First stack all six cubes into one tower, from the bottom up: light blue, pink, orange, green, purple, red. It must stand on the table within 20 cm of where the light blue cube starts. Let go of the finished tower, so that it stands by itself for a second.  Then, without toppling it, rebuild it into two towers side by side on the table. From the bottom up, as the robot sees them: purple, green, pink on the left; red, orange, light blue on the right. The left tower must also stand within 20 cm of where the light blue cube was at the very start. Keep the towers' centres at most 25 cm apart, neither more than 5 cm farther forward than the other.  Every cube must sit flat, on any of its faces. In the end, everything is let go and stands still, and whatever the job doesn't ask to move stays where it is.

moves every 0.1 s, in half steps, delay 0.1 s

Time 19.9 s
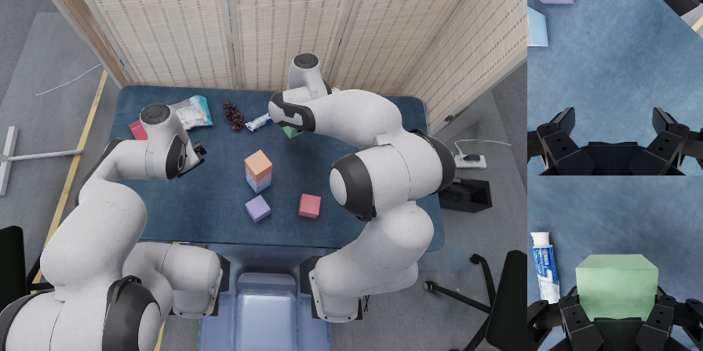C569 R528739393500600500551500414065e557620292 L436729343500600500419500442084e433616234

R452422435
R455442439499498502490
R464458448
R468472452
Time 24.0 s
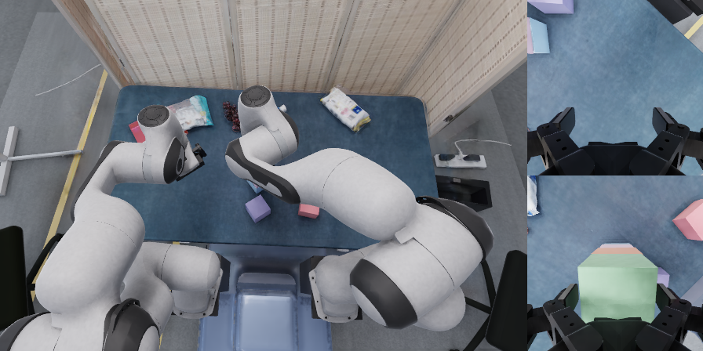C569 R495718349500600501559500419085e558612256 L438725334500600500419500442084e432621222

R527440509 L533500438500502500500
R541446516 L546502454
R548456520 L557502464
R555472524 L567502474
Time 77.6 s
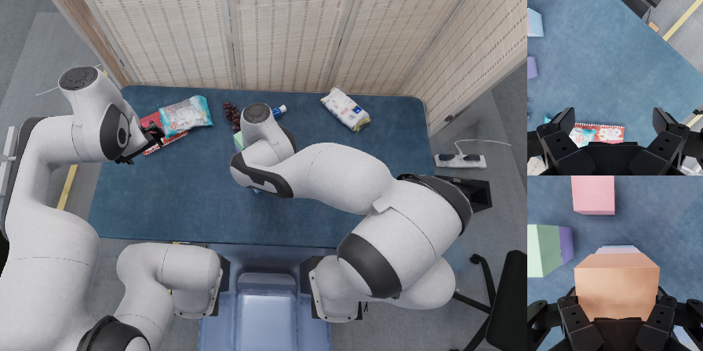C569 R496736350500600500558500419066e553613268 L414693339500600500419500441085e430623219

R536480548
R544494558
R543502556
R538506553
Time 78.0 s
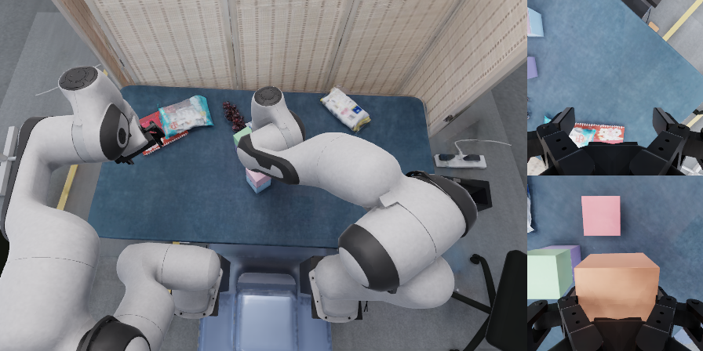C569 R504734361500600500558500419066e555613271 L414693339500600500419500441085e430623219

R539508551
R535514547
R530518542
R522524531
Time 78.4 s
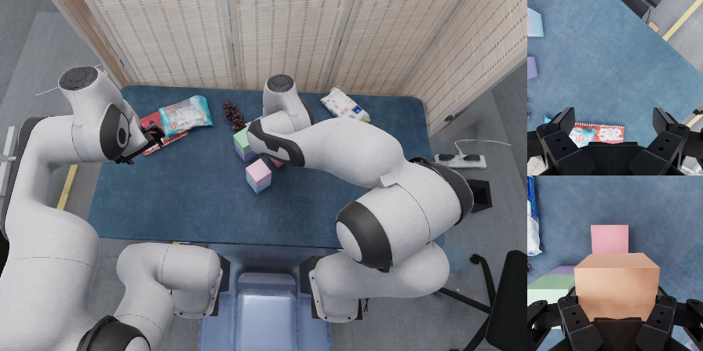C569 R511737371500600499558500419066e555615278 L414693339500600500419500441085e430623219

R520528528
R516528522
R513528518
R510526512
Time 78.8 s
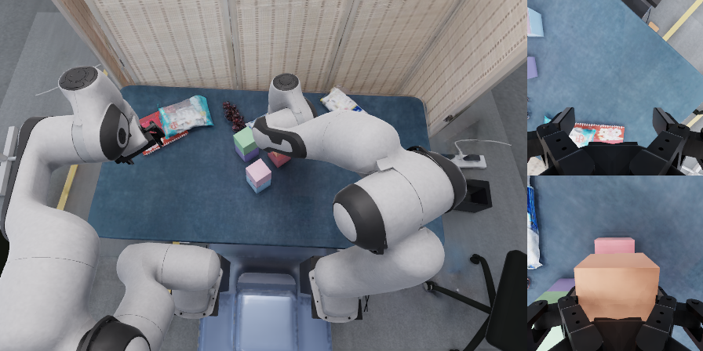C569 R515742375500600499558500419066e555616284 L414693339500600500419500441085e430623219

R508526511
R505524507
R505522507
R503512504
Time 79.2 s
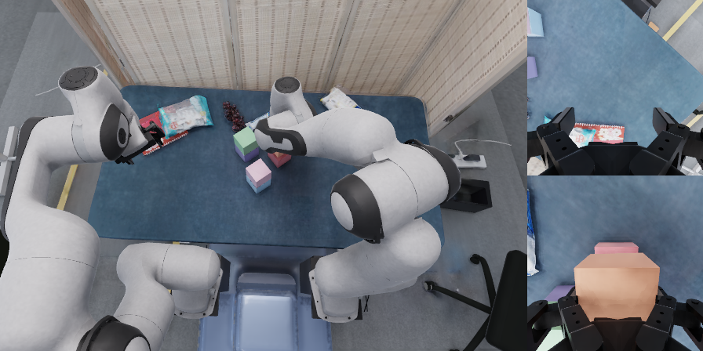C569 R516748377500600499558500419065e555618288 L414693339500600500419500441085e430623219

R503510504
R503510504
R503514504
R504514502
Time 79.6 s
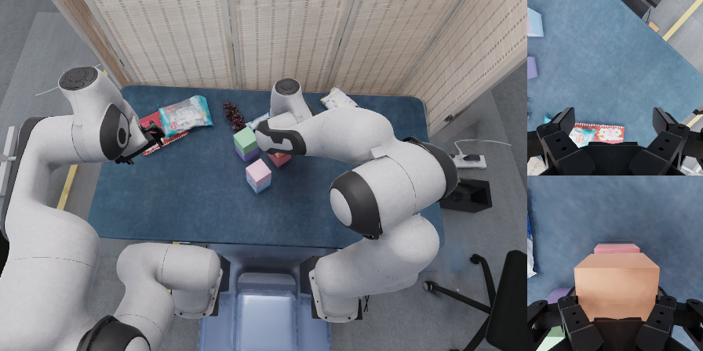C569 R516750377500600499558500419065e555619289 L414693339500600500419500441085e430623219

R502512501
R502510501
R502508501
hold
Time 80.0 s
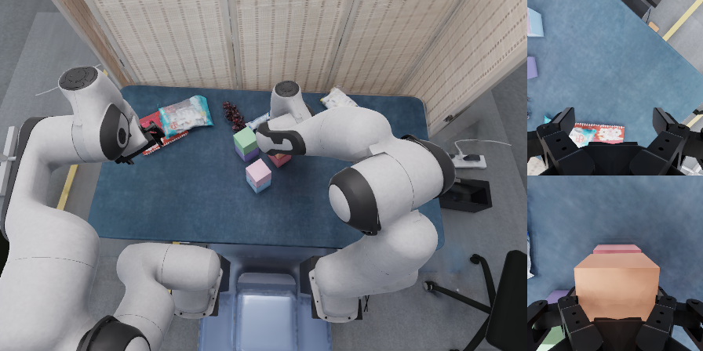C569 R516752377500600499558500419065e555619291 L414693339500600500419500441085e430623219

hold
hold
R503510499501498498490
R503518499
R501522498
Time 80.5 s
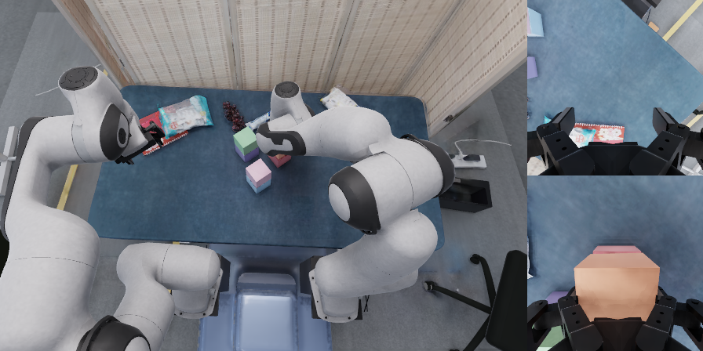C569 R516753377500600500559499419065e555620292 L414693339500600500419500441085e430623219

R500518500
R500508500502500501520
R500504500502500501520
R502500501500500500520
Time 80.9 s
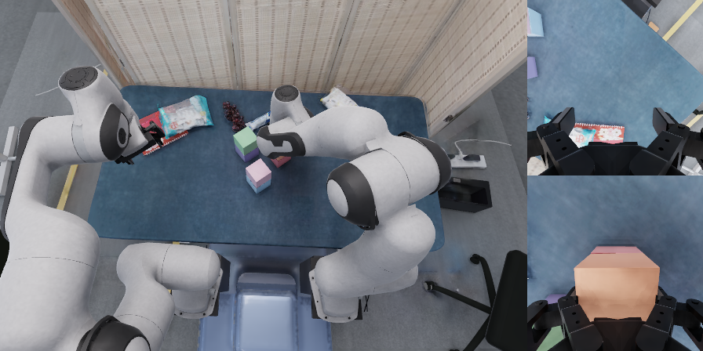C569 R516756377500600500559500419071e554620293 L414693339500600500419500441085e430623219

R501496498500500500514
R499480497500500500505
R500464496
R489438481
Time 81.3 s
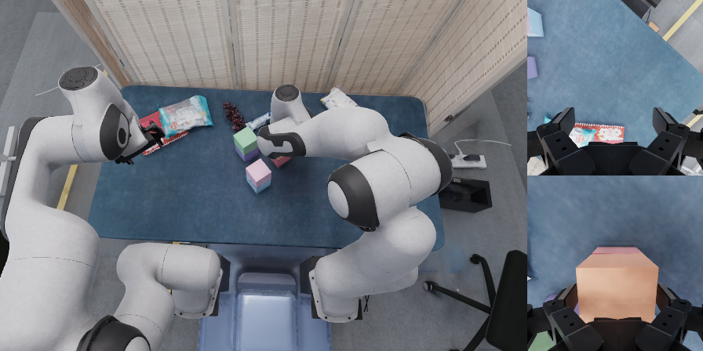C569 R516752377500600501559501419085e555619289 L414693339500600500419500441085e430623219

R480424469
R467438454
R465460449
R464488448
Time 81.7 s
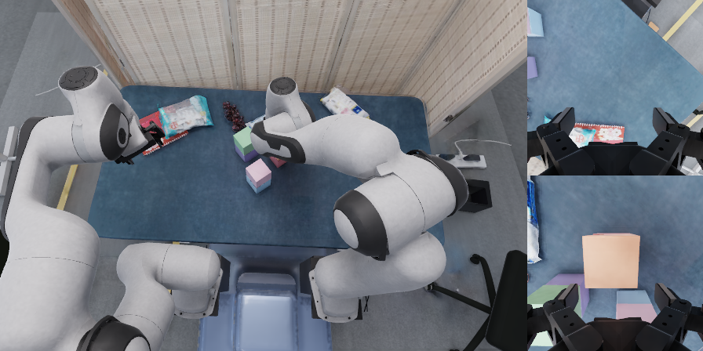C569 R510740369500600501559500419085e555615279 L414693339500600500419500441085e430623219

R466492451
R469494455
R473498457
R475502460
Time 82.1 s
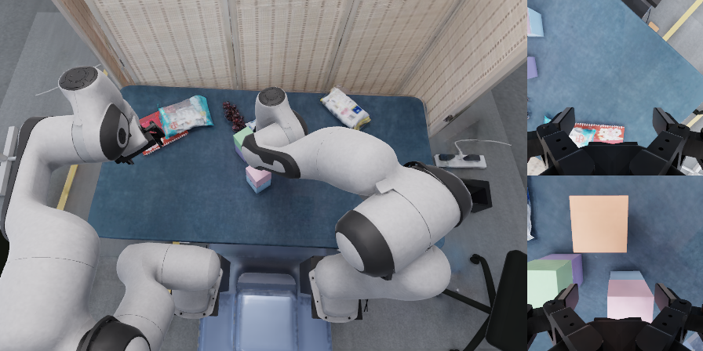C569 R504738360500600500559500419085e554614273 L414693339500600500419500441085e430623219

R475502465
R479502471
R482504473
R483506476
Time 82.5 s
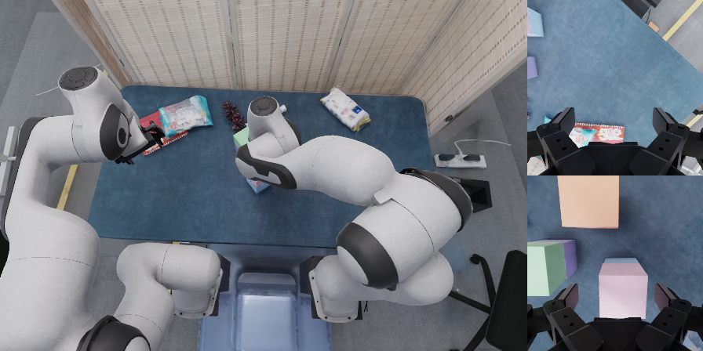C569 R499739354500600500559500419085e553613270 L414693339500600500419500441085e430623219

R484508478
R491504487
R495506488
R492506489
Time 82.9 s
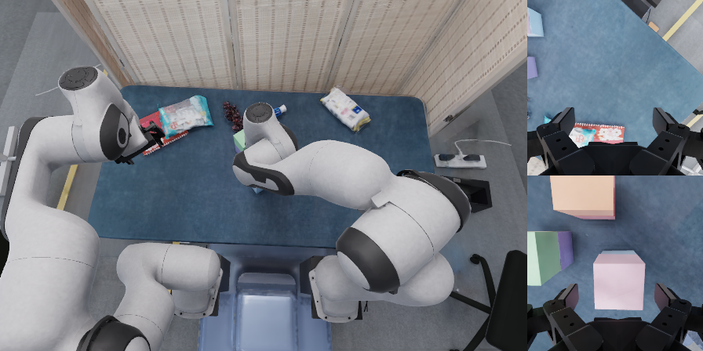C569 R497740351500600500559500419085e553613269 L414693339500600500419500441085e430623219

R492506489
R493508492
R496512494
R496512494
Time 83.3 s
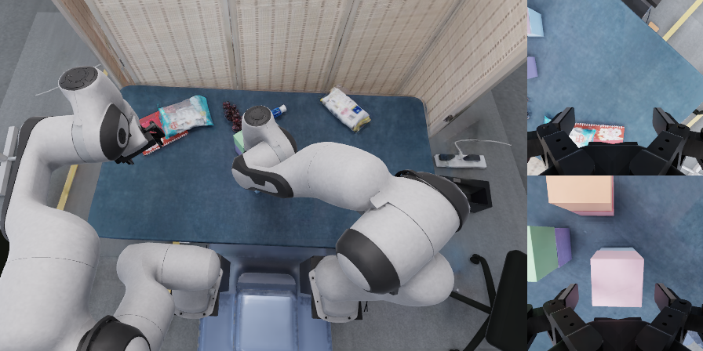C569 R496742349500600500559500419085e553613269 L414693339500600500419500441085e430623219

R496512496
R496512498
R498510499
R500504500
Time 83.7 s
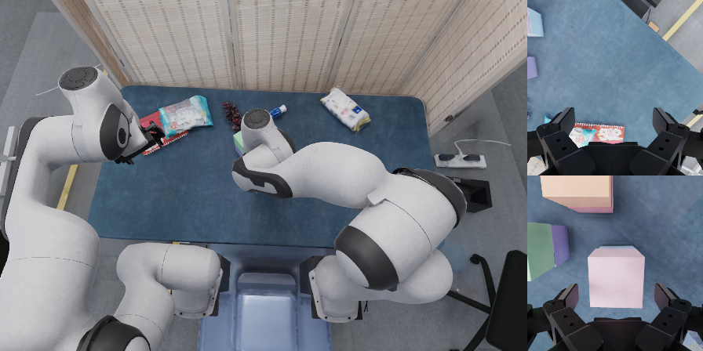C569 R495744348500600500559500419085e552613270 L414693339500600500419500441085e430623219

hold
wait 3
R503518499
R503538499
R499554502
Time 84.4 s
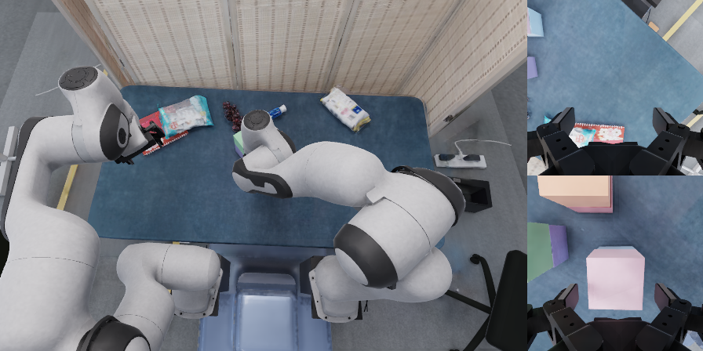C569 R496747348500600500559500419085e552614273 L414693339500600500419500441085e430623219

R498556504
R501536503
R501524503
R499508502500500500460
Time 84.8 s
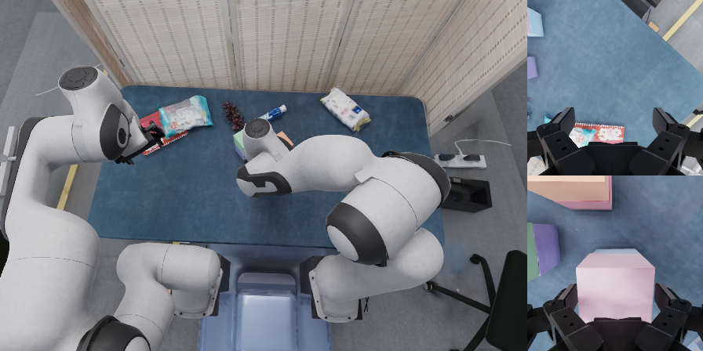C569 R496756348500600500559500419085e550616280 L414693339500600500419500441085e430623219

R499504502498500499460
R499498502500500500460
R499496502500500500460
R500482500500500500460
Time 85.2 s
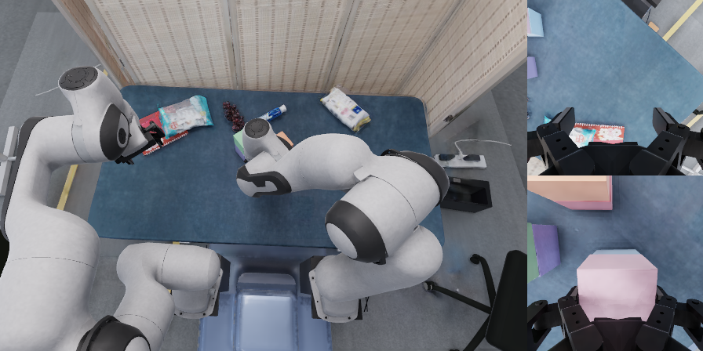C569 R495756349500600500559500419064e550616279 L414693339500600500419500441085e430623219

R500468500500500500460
R495438509500500500460
R489420517498500499460
R479414545
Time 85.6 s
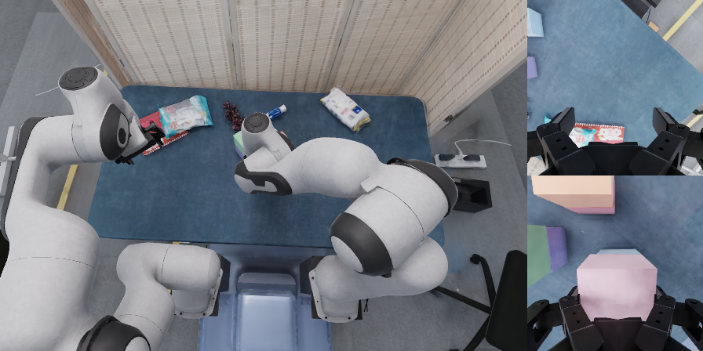C569 R495744351501600501559500419064e551615275 L414693339500600500419500441085e430623219

R473420567
R475452571
R481476560
R480492548
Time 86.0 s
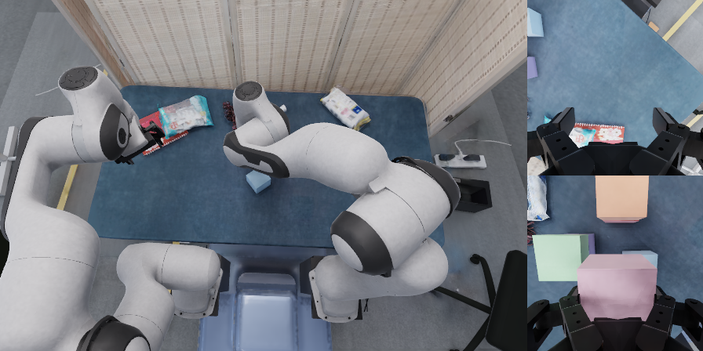C569 R490732364501600500559500419064e551615277 L414693339500600500419500441085e430623219

R481490546
R485492544
R485496539
R485500535
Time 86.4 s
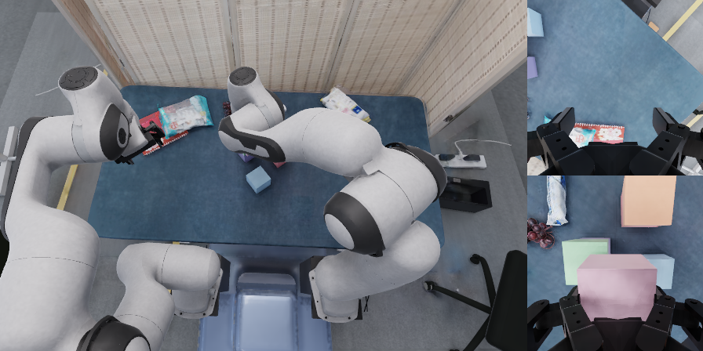C569 R486730373501600500559500419064e550618285 L414693339500600500419500441085e430623219

R488500532
R490502529
R489504526
R491504513
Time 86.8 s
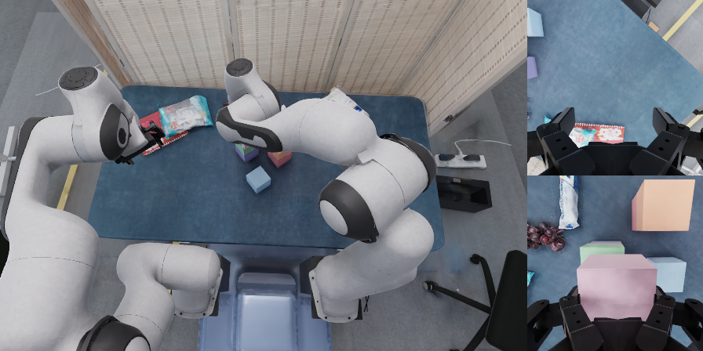C569 R484731379501600500559500419064e549620290 L414693339500600500419500441085e430623219

R494506512
R495506513
R494506512
R495508509
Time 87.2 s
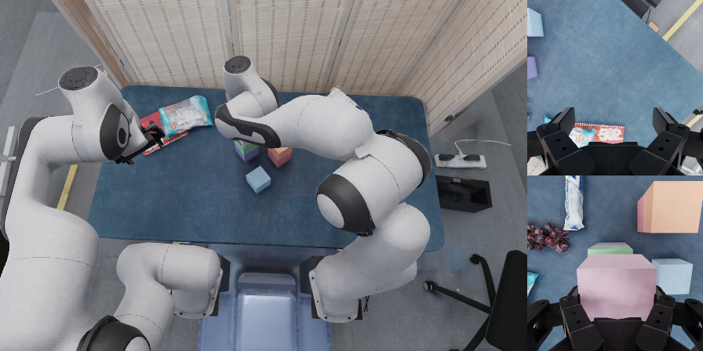C569 R483732382501600500559499419064e548621293 L414693339500600500419500441085e430623219

R496510507
R496510507
R496512507
R496512504
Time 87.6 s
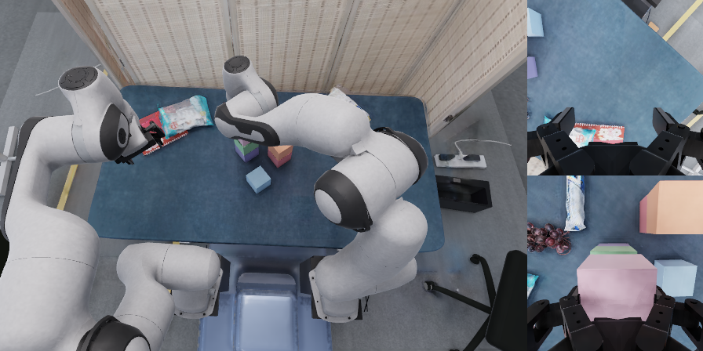C569 R483734382501600500559499419064e548622295 L414693339500600500419500441085e430623219

R496508503
R497506501
hold
hold
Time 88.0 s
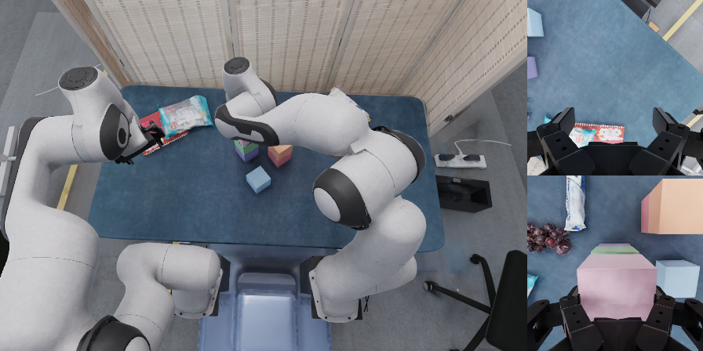C569 R483735383501600500559499419063e547623296 L414693339500600500419500441085e430623219

R498510504
R500520504501500503490
R500524504
R502518501
R498508499500500500522
R498506499500500500522
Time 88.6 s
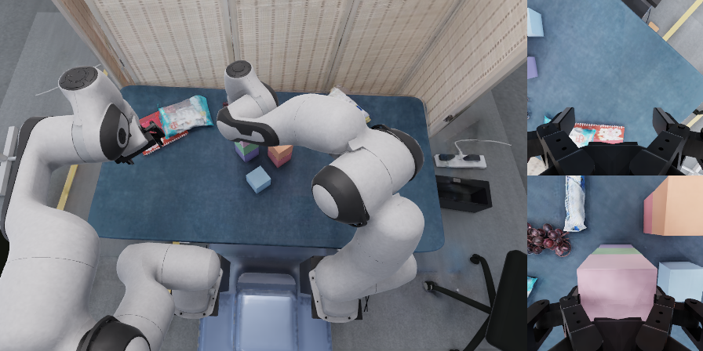C569 R483738383500600500559500419063e547624297 L414693339500600500419500441085e430623219

R498504499500500500522
R500500500500500500516
R500482500500500500507
R500464500
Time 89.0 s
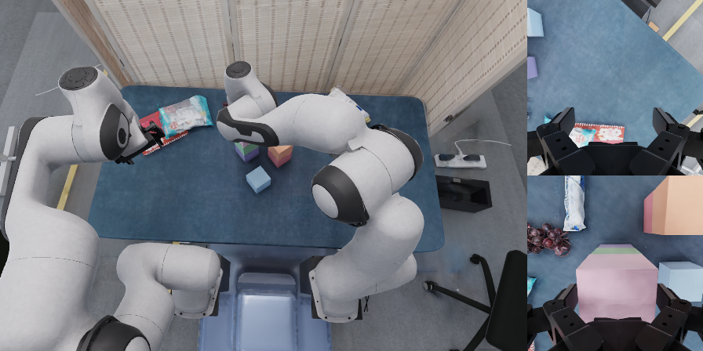C569 R483738383500600500559500419085e547623295 L414693339500600500419500441085e430623219

R502434492
R502418483
R511420461
R519436445
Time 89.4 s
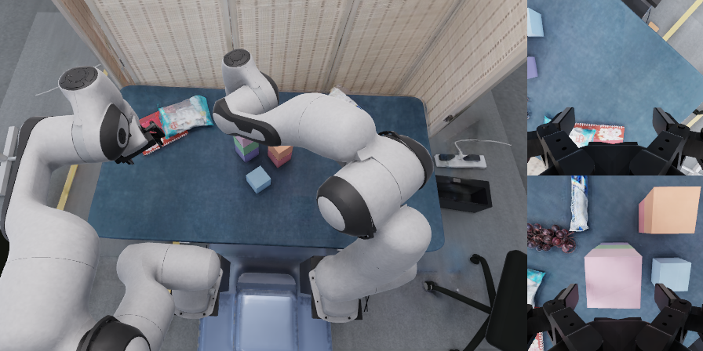C569 R484722380500600500559500419085e549619287 L414693339500600500419500441085e430623219

R524476431
R524502431
R519528436
R518532442
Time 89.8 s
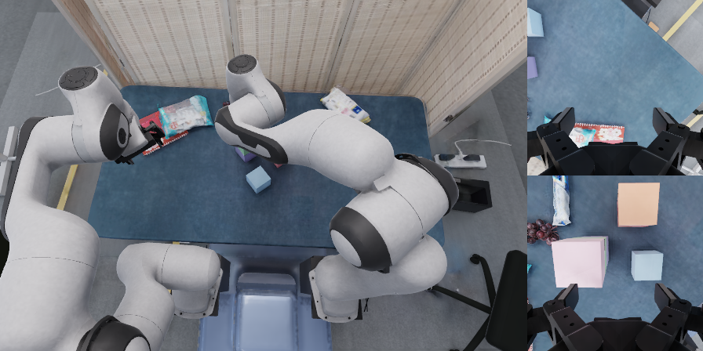C569 R489720366501600500559500419085e552614275 L414693339500600500419500441085e430623219

R517540444
R516544447
R514554455
R511558461
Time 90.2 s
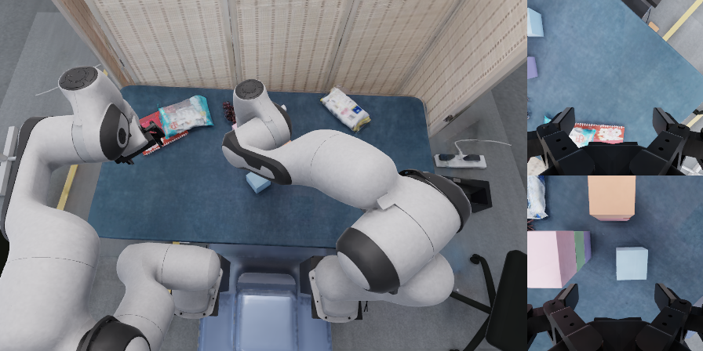C569 R492729356501600500559500419085e553613269 L414693339500600500419500441085e430623219

R508558471
R506556476
R502554483
R504552488
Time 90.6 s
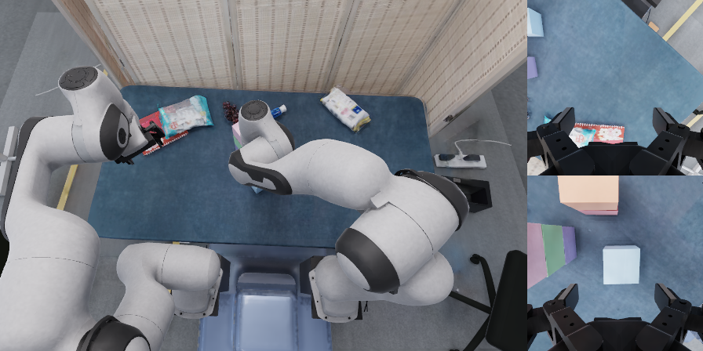C569 R494741350500600500559500419085e552613270 L414693339500600500419500441085e430623219

R502546492
R501542494
R500538496
R500536496
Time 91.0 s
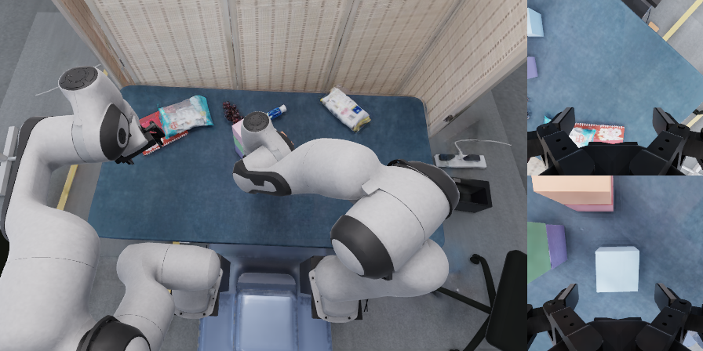C569 R495750349500600500559500419085e551615276 L414693339500600500419500441085e430623219

R499532497
R501528498
R500524500
R500522500
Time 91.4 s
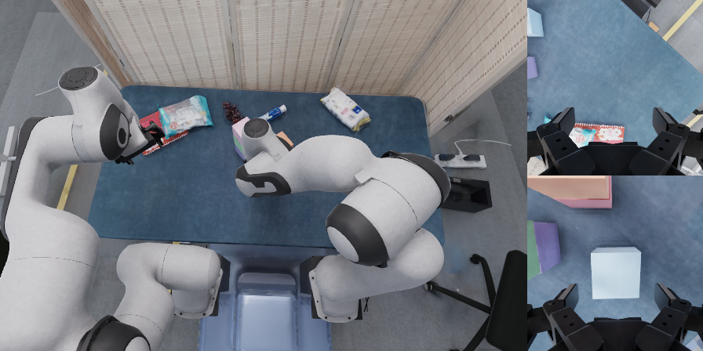C569 R495756348500600500559500419085e550616280 L414693339500600500419500441085e430623219

R500514500
R500512500
R500512500
R500514500
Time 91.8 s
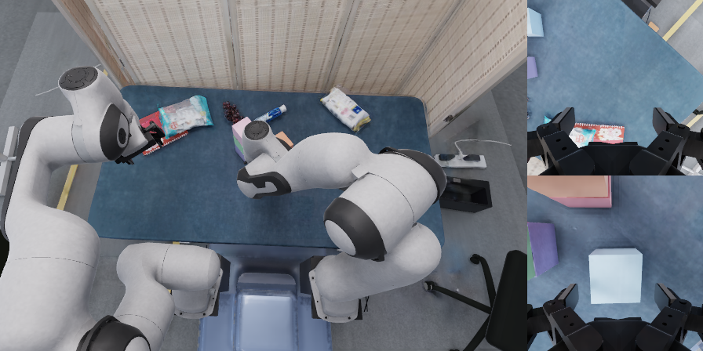C569 R495758348500600500559500419085e550617282 L414693339500600500419500441085e430623219

R500516500
R500514500
R498510499
R500506500
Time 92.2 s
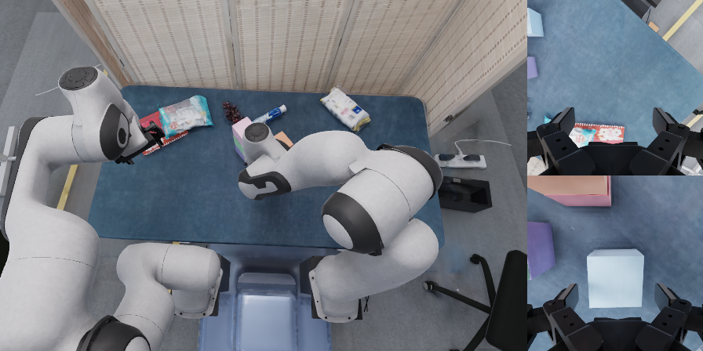C569 R495761348500600500559500419085e549618284 L414693339500600500419500441085e430623219

hold
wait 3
R499520502
R498540504
R498554504
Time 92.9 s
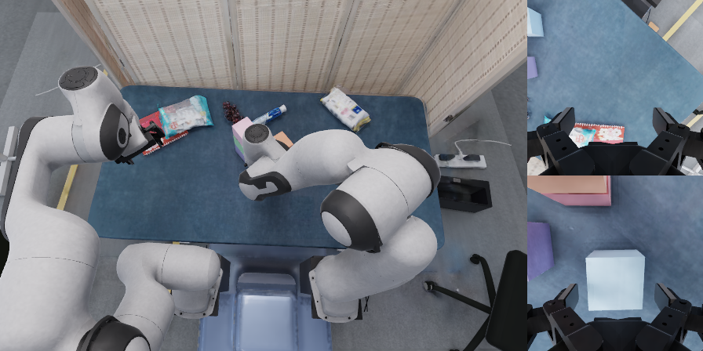C569 R495765348500600500559500419085e548619287 L414693339500600500419500441085e430623219

R498552504
R498534504
R499522502
R499506502500498500460
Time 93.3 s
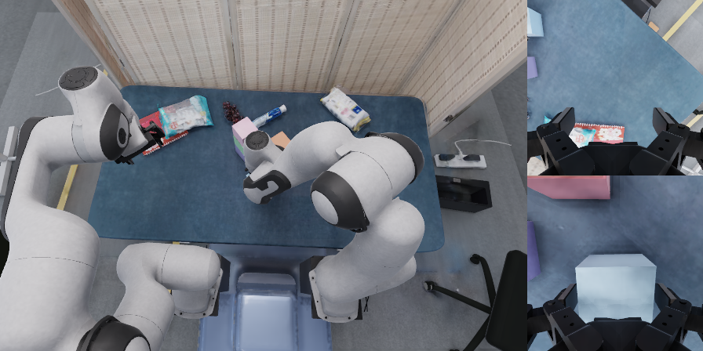C569 R495773348500600500559500419085e546623295 L414693339500600500419500441085e430623219

R499500502500498500460
R499496502500500500460
R499496502500500500460
R500480500500500500460
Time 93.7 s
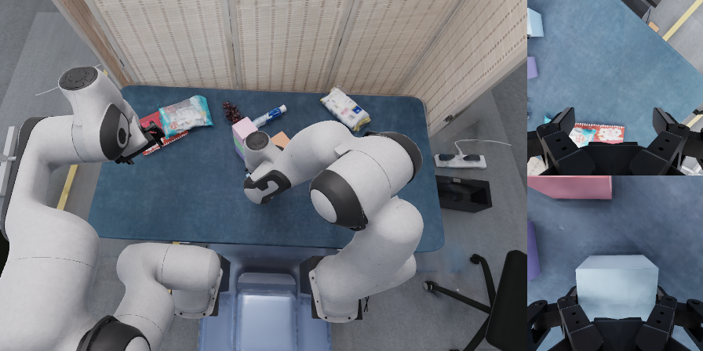C569 R495773348500600500559500419065e546622294 L414693339500600500419500441085e430623219

R500466500500500500460
R504434502500500500460
R506416501498500499460
R512396508
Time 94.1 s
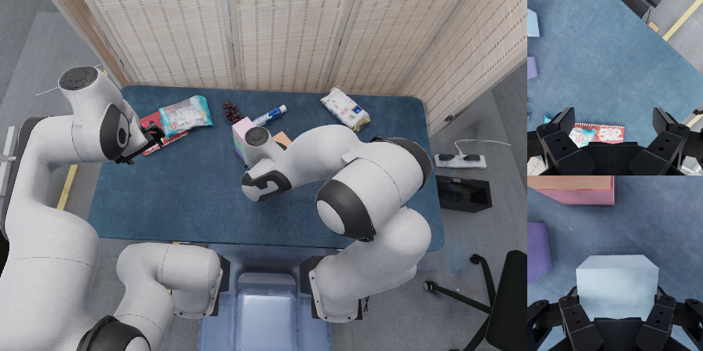C569 R495761349500600501559501419064e549619286 L414693339500600500419500441085e430623219

R515390514
R525396531
R535404542
R536434545
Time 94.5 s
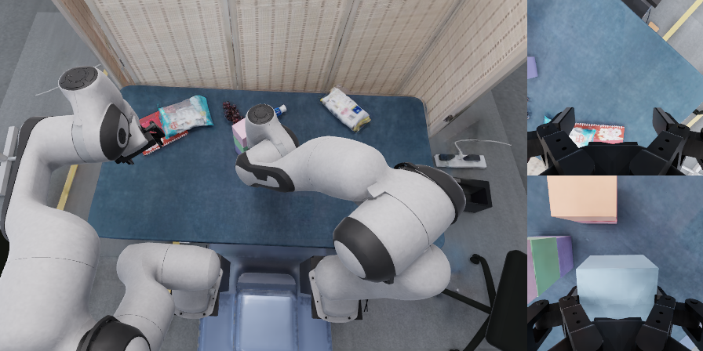C569 R500739356501600501559500419064e553614272 L414693339500600500419500441085e430623219

R533454541
R527476536
R527478536
R527484536
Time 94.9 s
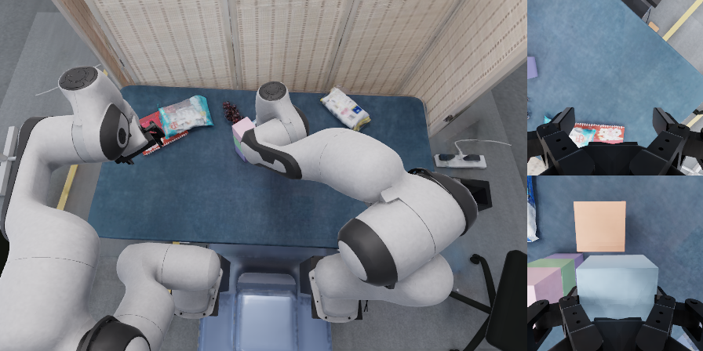C569 R507732364500600500559500419064e555613271 L414693339500600500419500441085e430623219

R526486533
R521490529
R520492528
R517496524
